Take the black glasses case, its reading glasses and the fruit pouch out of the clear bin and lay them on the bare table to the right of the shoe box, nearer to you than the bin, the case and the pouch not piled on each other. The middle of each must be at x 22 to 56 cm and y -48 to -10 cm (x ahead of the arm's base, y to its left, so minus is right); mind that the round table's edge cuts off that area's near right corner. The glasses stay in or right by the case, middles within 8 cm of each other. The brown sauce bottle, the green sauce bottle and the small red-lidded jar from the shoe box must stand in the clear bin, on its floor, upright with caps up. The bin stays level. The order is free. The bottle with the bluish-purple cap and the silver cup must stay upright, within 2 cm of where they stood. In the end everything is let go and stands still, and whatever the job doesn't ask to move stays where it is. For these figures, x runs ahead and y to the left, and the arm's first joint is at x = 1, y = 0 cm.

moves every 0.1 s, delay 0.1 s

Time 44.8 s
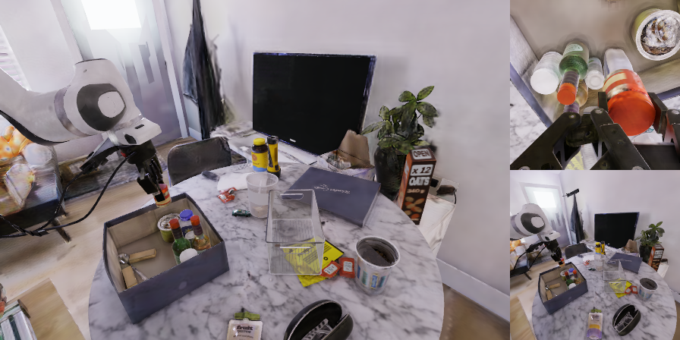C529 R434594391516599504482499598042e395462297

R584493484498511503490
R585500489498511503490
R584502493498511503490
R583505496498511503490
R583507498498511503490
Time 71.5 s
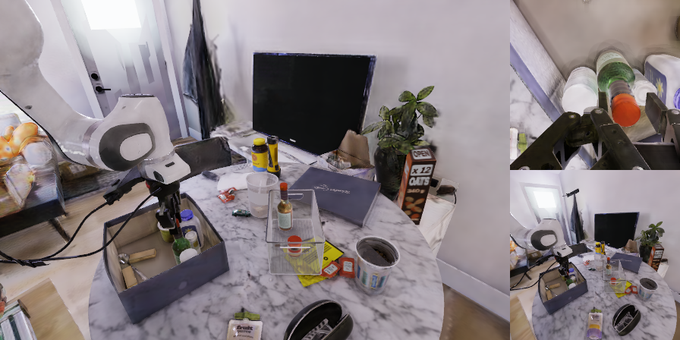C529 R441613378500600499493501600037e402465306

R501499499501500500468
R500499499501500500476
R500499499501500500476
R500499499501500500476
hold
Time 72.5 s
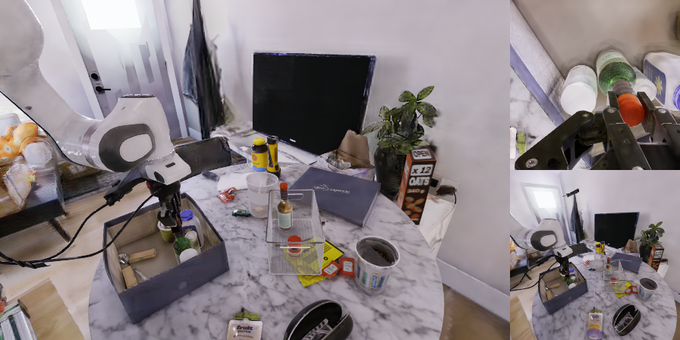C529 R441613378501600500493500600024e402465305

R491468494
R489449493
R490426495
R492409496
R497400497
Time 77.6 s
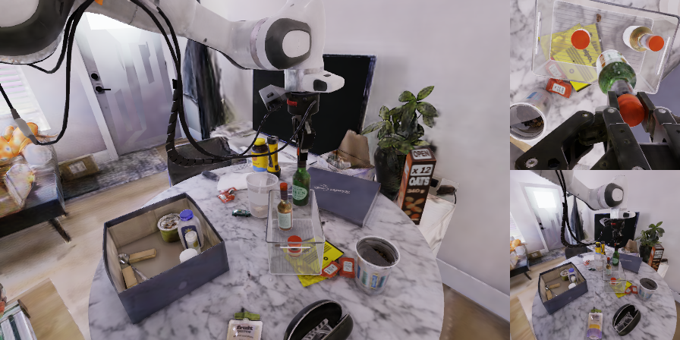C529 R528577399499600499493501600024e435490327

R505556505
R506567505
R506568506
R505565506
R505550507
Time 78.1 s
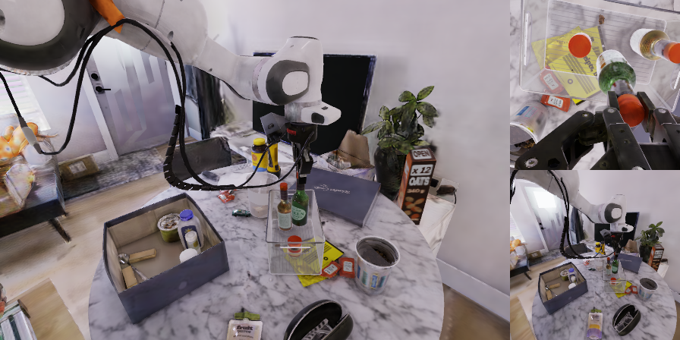C529 R528596398499600498493502600024e437494329

R505537507
R505525507
R505518507
R504516506
R504516506
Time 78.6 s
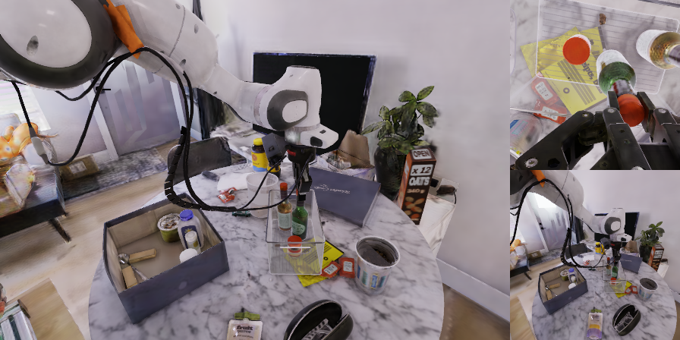C529 R528608398500600498494502600024e439499332

R504513506
R504510506
R505507506
R505506506
R505505506502499499531
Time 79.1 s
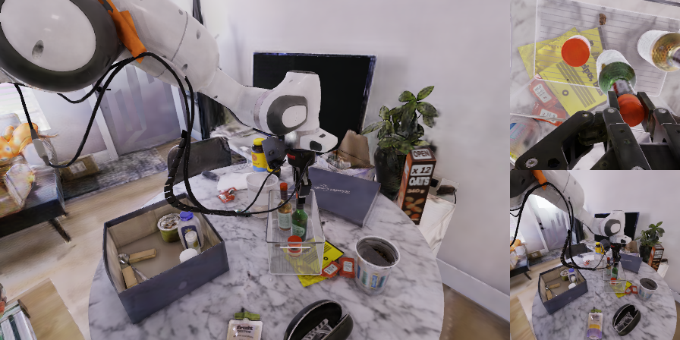C529 R528611398500600498494502600024e440499332

R505505506502499499531
R504505505502499500531
R503505503501499500522
R503505501501499501513
R503505500
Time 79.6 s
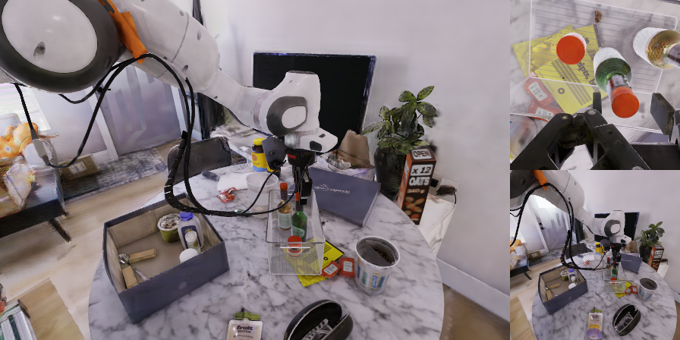C529 R529611400500600499494501600053e440500332

R502504501
R501502501
hold
hold
hold
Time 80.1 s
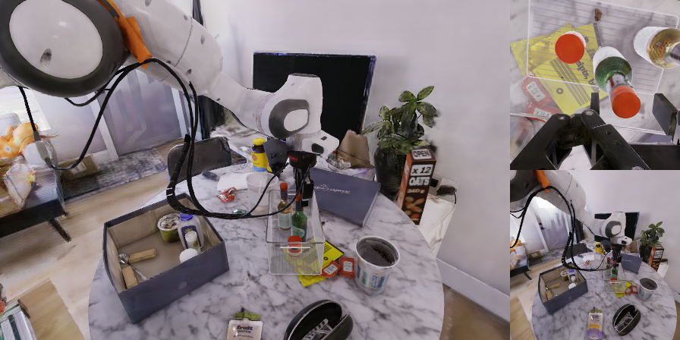C529 R529612400500600500493500600055e441501332

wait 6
R498493498
R498486498
R495466496
R491447493
R481428484499500500513
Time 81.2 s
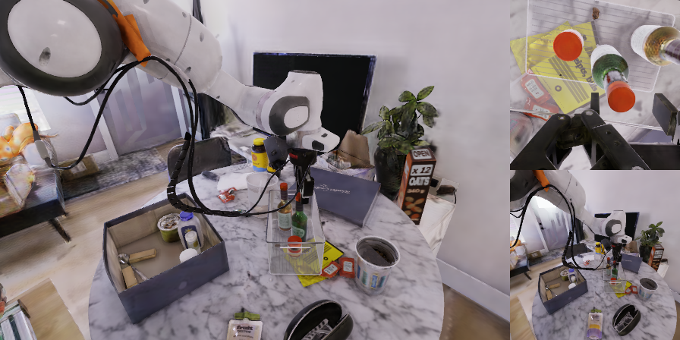C529 R530609401500600501492499600055e440499331

R472416474499500500513
R463421465498501500526
R456431458497500500516
R460452460497500500520
R466468465497501500511
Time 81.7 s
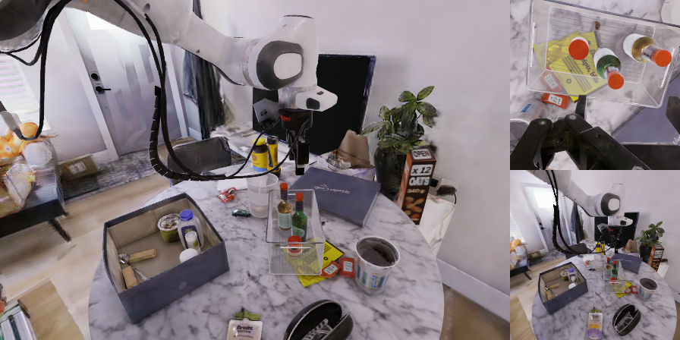C529 R523582396500600503492497600081e432485324

R475485473497501499500
R483496479497501499500
R489501484497501499500
R493501488497501499500
R495500489497501498500
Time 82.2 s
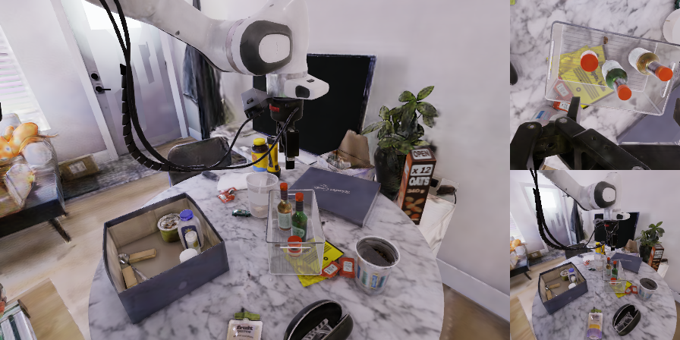C529 R517576391498600502492498600088e426478318

R496499490497501498500
R496498492498501498500
R497497495
R498498498
hold
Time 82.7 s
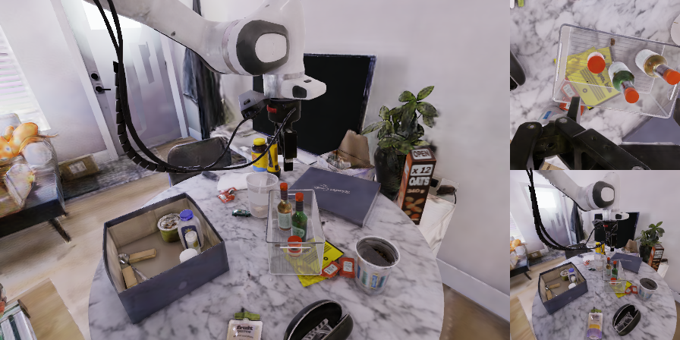C529 R516576389500600499492500600088e425477318

hold
R502501501
R502501501
R502501501
R502501501
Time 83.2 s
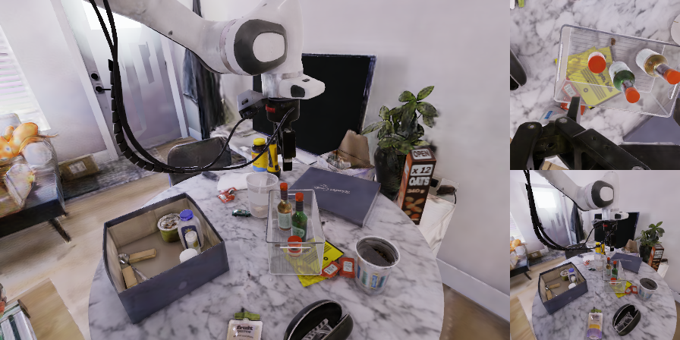C529 R516576388500600500493500600088e424476317

R501501501
R501501501
R501501501
R501501501
R501501501
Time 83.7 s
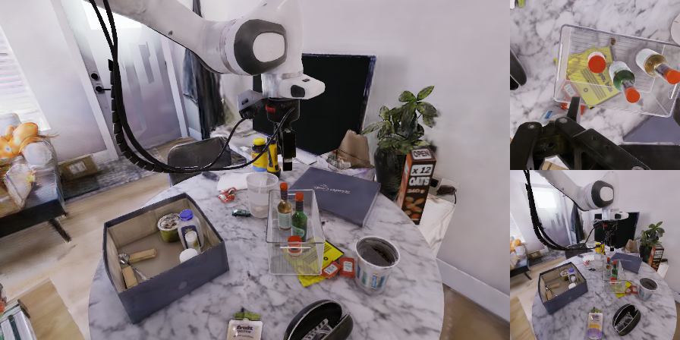C529 R516576388500600500493500600088e424476317

R501501501
R501501501
R501501501
R501501501
R501501501
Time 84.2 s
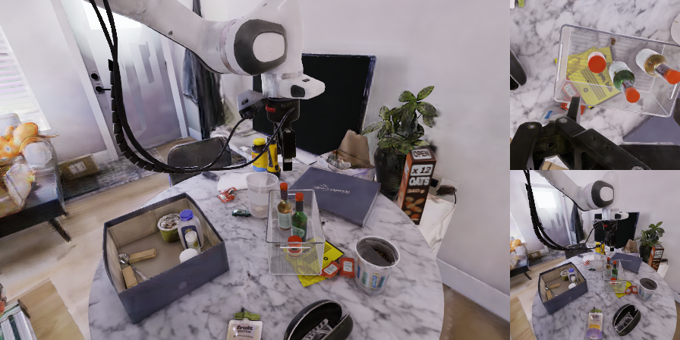C529 R516576388500600500493500600088e424476317

R501501501
hold
hold
R501499501
R501499501
R501499501
done
